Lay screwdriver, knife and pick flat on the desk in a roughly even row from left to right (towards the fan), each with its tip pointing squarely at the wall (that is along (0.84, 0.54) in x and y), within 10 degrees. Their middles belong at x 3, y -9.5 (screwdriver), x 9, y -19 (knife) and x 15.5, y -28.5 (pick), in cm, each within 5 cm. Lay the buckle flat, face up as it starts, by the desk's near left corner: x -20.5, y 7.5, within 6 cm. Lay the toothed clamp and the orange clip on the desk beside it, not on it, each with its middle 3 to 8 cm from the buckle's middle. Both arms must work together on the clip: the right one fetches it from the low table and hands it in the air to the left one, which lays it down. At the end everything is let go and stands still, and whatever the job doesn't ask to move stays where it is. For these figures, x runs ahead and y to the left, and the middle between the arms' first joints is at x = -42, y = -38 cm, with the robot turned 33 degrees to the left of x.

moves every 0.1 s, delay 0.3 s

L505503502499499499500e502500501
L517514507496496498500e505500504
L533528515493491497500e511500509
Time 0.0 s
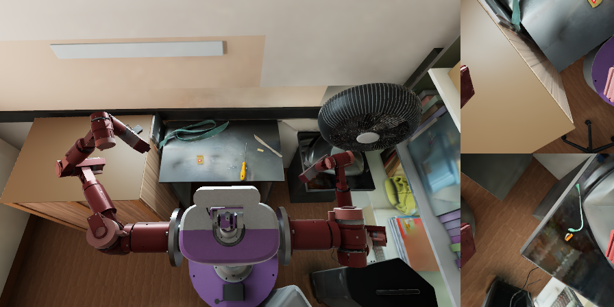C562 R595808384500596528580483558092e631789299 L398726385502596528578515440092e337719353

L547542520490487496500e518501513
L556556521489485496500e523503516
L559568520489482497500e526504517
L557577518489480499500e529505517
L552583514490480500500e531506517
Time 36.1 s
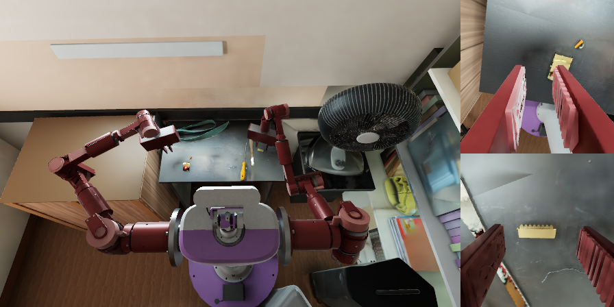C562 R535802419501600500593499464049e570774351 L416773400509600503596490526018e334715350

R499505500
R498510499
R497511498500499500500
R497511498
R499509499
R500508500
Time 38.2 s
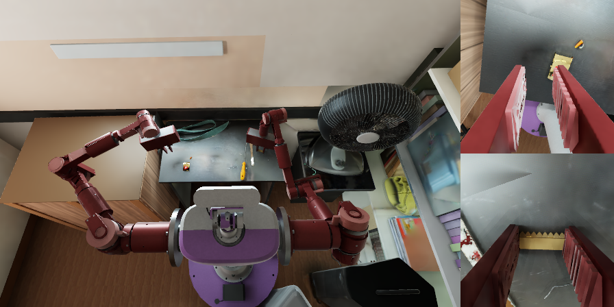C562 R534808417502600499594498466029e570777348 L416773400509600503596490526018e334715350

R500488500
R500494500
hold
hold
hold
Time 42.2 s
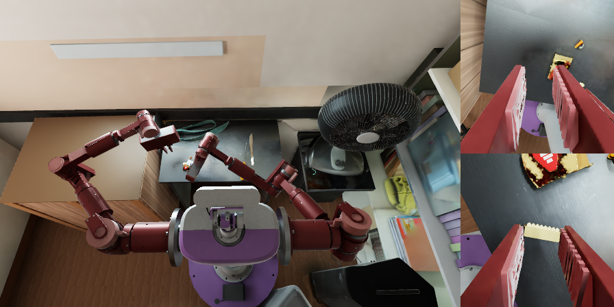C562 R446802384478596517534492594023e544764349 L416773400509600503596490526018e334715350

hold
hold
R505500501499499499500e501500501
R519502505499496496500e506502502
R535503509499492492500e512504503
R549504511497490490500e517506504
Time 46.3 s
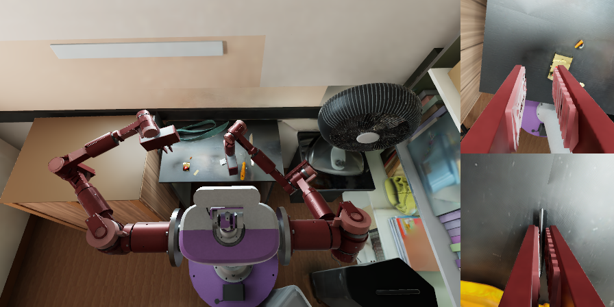C562 R493808392502600501483499599004e565771354 L416773400509600503596490526018e334715350

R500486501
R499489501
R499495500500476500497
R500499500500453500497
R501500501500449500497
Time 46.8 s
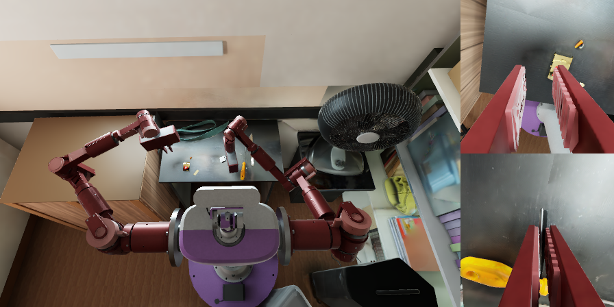C562 R493800392502600501483499599004e563768356 L416773400509600503596490526018e334715350

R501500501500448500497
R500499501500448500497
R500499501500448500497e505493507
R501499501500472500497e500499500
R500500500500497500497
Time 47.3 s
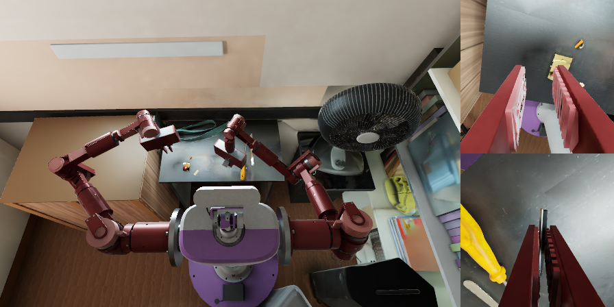C562 R492799391500600501418500557004e568762362 L416773400509600503596490526018e334715350

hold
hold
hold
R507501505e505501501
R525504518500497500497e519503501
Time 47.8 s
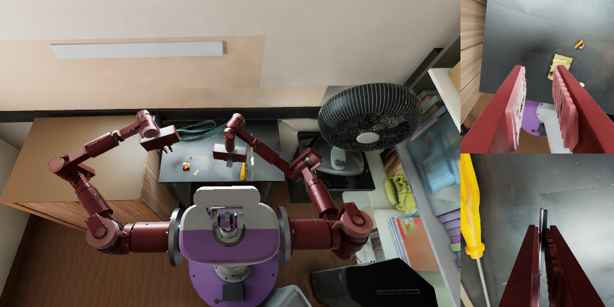C562 R492798392500600501401499516004e570760364 L416773400509600503596490526018e334715350

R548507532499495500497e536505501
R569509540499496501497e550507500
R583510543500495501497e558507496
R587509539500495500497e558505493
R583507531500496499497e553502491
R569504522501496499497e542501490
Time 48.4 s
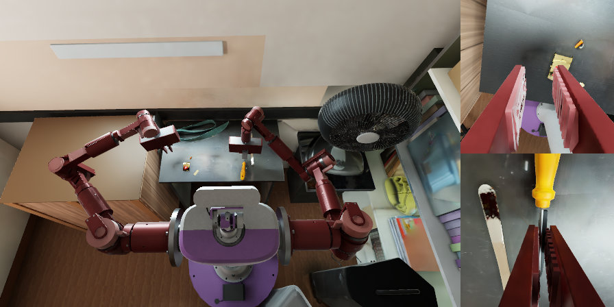C562 R515801406499600500400499507004e586762364 L416773400509600503596490526018e334715350

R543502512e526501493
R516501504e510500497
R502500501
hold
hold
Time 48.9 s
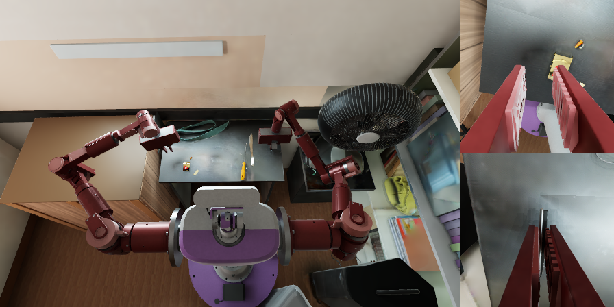C562 R549803419500600501400500501004e608763361 L416773400509600503596490526018e334715350

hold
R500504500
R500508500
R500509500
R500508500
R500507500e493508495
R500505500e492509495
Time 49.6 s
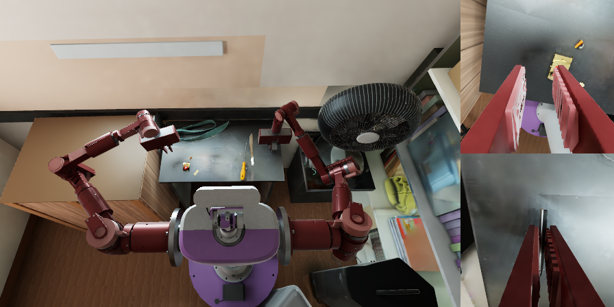C562 R548805419499600501400499500004e609764360 L416773400509600503596490526018e334715350

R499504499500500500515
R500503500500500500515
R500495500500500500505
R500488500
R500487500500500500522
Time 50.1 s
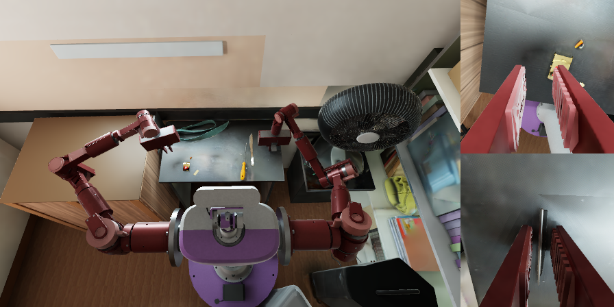C562 R548808419499600501400499500012e607767358 L416773400509600503596490526018e334715350

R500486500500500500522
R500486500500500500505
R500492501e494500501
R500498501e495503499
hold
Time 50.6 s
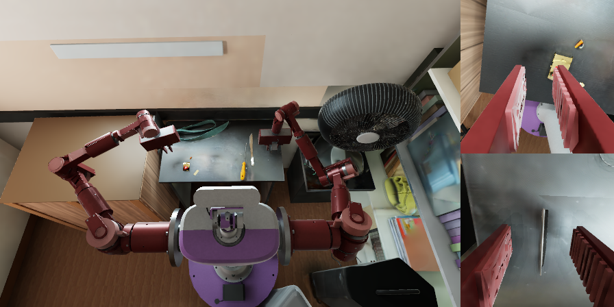C562 R549804419500600500400500500040e606766359 L416773400509600503596490526018e334715350

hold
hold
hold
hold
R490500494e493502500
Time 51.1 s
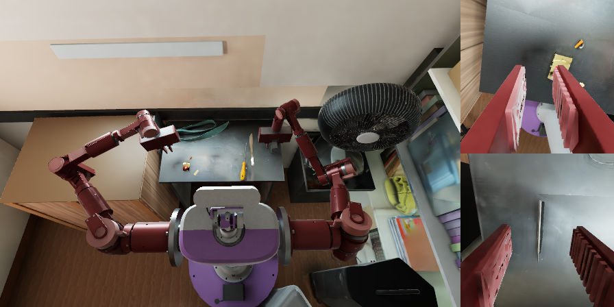C562 R548801420499600501400499500040e603766360 L416773400509600503596490526018e334715350

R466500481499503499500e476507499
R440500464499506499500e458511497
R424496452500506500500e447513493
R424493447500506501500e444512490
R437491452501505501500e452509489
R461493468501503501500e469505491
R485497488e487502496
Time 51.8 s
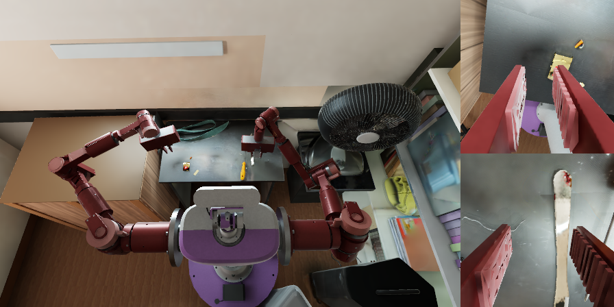C562 R522800403500600501401500510040e588770358 L416773400509600503596490526018e334715350

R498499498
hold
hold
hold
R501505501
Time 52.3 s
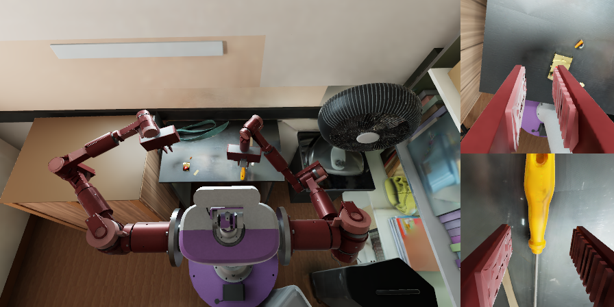C562 R508798391499600502401499514040e576772355 L416773400509600503596490526018e334715350

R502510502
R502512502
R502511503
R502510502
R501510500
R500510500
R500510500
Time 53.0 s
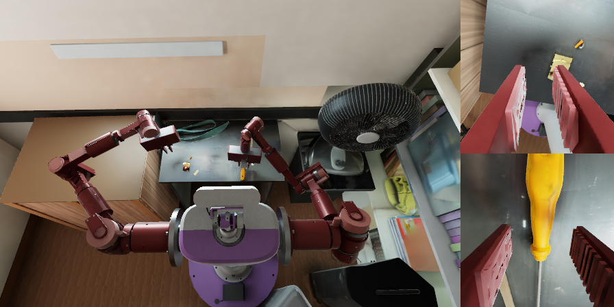C562 R509803392499600502401499514040e577774354 L416773400509600503596490526018e334715350

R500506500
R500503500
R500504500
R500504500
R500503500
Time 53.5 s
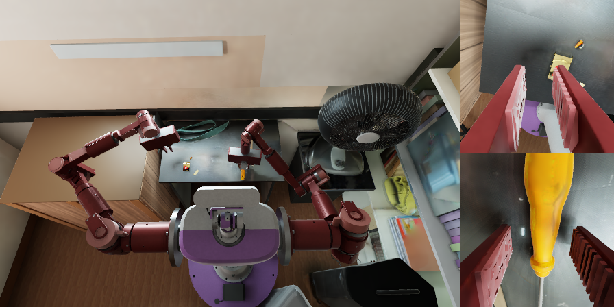C562 R509807392499600502401499514040e578775352 L416773400509600503596490526018e334715350

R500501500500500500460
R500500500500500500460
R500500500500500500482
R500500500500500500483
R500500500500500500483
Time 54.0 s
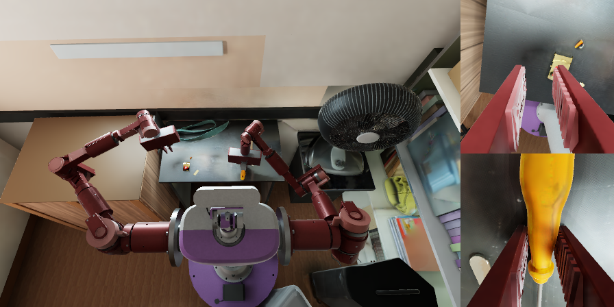C562 R509808392499600502401499514017e579776352 L416773400509600503596490526018e334715350

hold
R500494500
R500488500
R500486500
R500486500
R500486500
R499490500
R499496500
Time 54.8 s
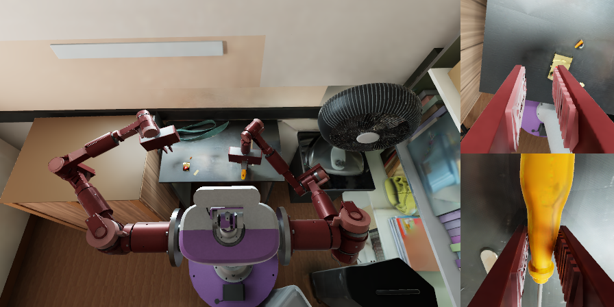C562 R510805392500600501401500514017e578775353 L416773400509600503596490526018e334715350

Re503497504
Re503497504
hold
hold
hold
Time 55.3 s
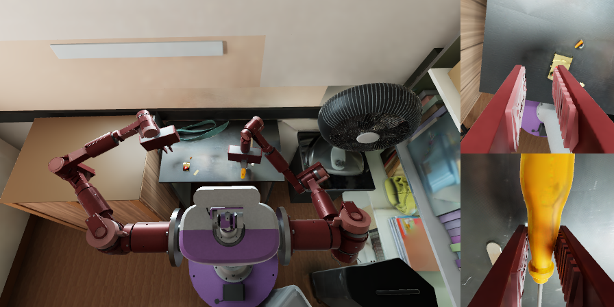C562 R510802392500600501401499514017e577773355 L416773400509600503596490526018e334715350

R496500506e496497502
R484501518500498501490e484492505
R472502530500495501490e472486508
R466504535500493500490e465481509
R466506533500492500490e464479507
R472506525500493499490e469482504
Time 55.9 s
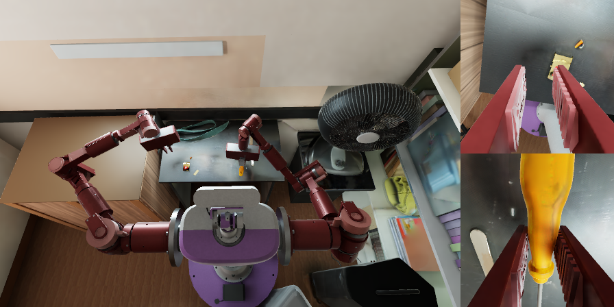C562 R507802395499600501401499513017e575772356 L416773400509600503596490526018e334715350

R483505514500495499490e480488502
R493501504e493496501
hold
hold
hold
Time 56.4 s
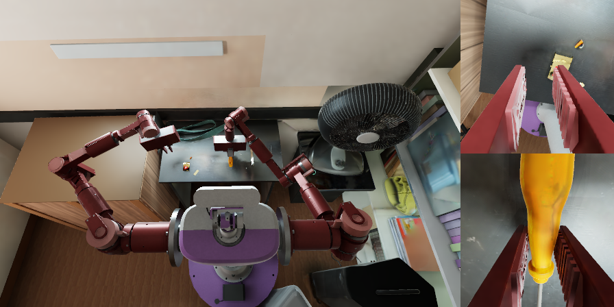C562 R491805410499600501400499499017e559763358 L416773400509600503596490526018e334715350

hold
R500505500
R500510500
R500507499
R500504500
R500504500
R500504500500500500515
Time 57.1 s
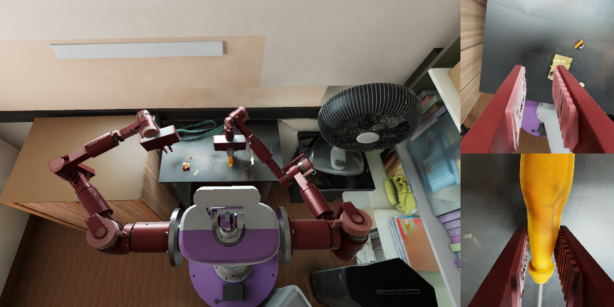C562 R491806411499600501400499499017e559763358 L416773400509600503596490526018e334715350

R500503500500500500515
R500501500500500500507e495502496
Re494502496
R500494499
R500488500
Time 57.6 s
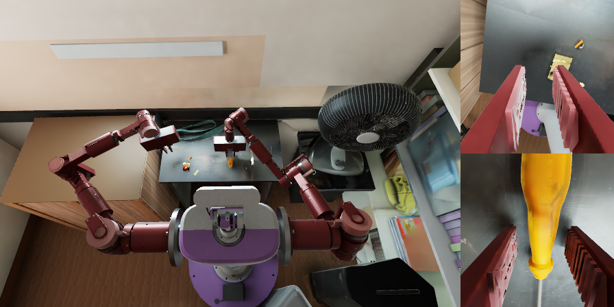C562 R492808411499600502400499500032e559763358 L416773400509600503596490526018e334715350

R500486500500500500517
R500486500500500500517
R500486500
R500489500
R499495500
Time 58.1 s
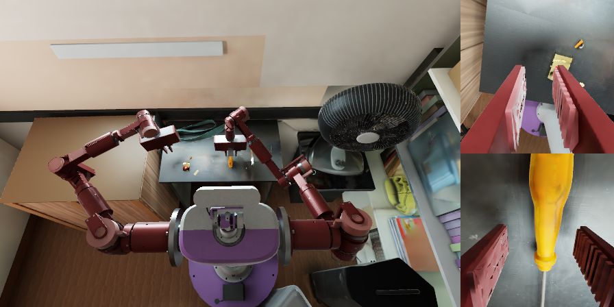C562 R492805410500600501400500500045e558763357 L416773400509600503596490526018e334715350

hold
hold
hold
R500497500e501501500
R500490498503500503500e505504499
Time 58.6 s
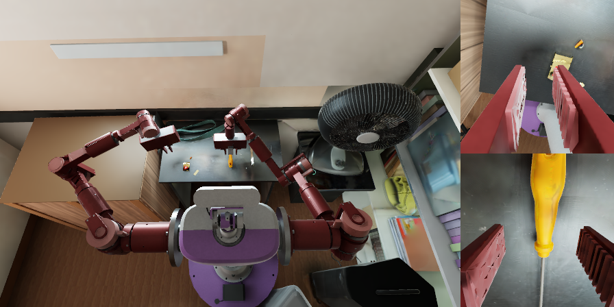C562 R492801410500600501400500500049e557762359 L416773400509600503596490526018e334715350

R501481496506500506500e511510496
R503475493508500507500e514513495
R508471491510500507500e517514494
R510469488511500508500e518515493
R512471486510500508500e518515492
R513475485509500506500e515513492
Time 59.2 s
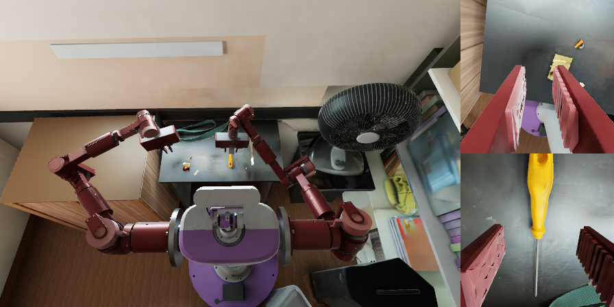C562 R492790409491599512400491499049e561765358 L416773400509600503596490526018e334715350

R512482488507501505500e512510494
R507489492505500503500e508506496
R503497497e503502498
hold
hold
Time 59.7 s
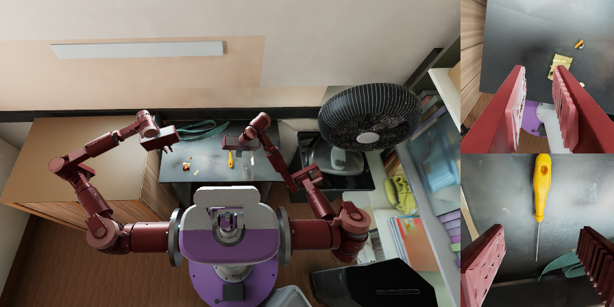C562 R498777402479594528402479497049e569771354 L416773400509600503596490526018e334715350

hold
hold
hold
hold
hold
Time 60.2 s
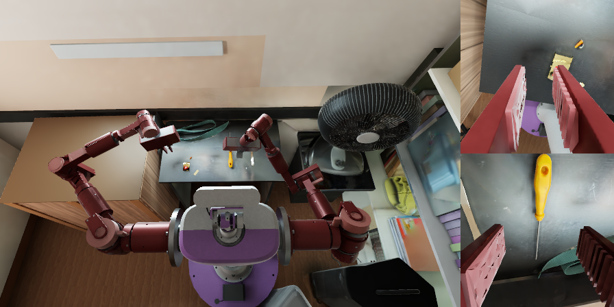C562 R498776401479593529402479496049e570772354 L416773400509600503596490526018e334715350

hold
hold
hold
hold
hold
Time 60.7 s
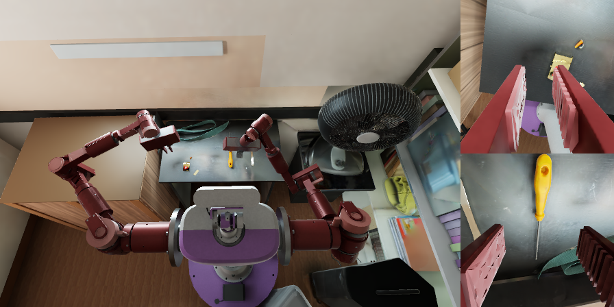C562 R498776401479593529402479496049e570772354 L416773400509600503596490526018e334715350

hold
hold
hold
hold
hold
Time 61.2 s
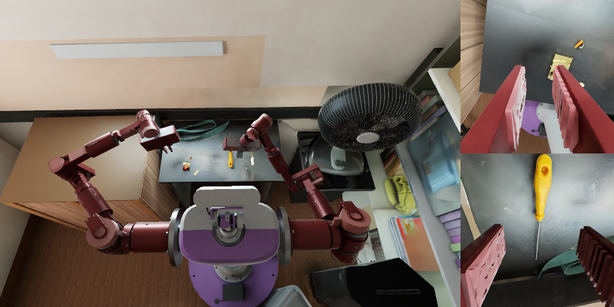C562 R498776401479593529402479496049e570772354 L416773400509600503596490526018e334715350

done
